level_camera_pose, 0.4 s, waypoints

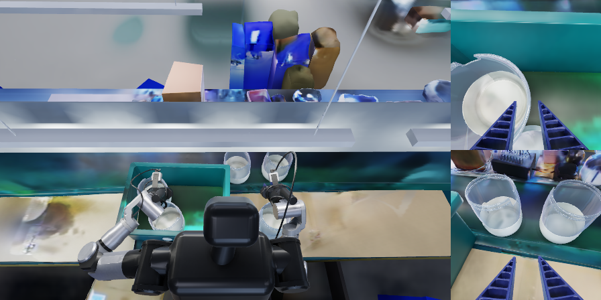R 237 1182 604, -17 60 78, 98 -1 22, 32. L -294 1223 588, 1 75 67, 100 -3 1, 32. Camera 1416, 1 82 57, 100 -2 0
R559796401483560578598499522032 L427806397501575567600497501032

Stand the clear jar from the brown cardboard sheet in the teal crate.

R565798394476565572595499532032 L421795392500575566600498503032
